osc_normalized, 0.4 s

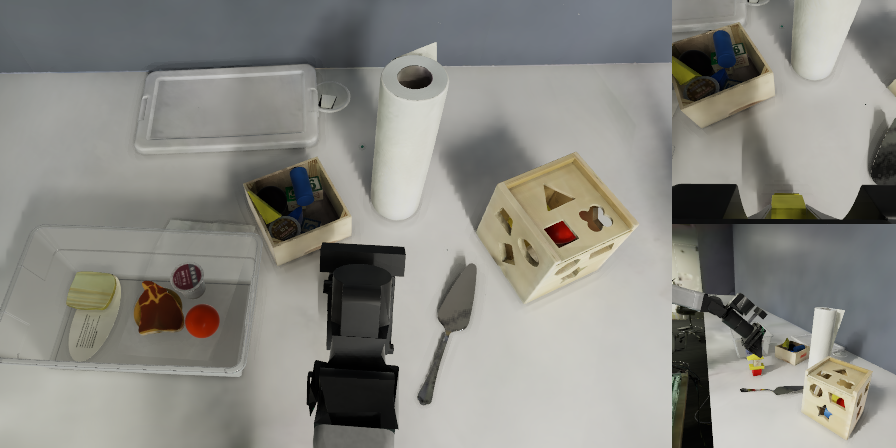R 399 -38 90, 74 -7 -67, -9 -100 1, 26. Camera 142 -8 780, 51 0 -86, -2 -100 -1

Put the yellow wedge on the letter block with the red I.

[-0.002, 0.001, -0.012, 0.000, 0.006, 0.002, -0.29]
